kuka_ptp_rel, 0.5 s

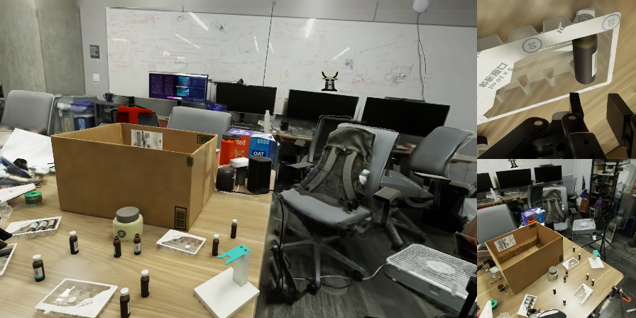R joints 105 56 -48 -130 3 164 127, 405 334 51, 49 -34 -80, 80 54 27, 22. Camera 27 -302 449, 95 17 -27, 20 -97 9

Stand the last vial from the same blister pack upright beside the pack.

PTP_REL {A1 0.42, A2 0.05, A3 1.18, A4 -3.94, A5 -0.04, A6 11.35, A7 -0.21}
GRIP(22.6)
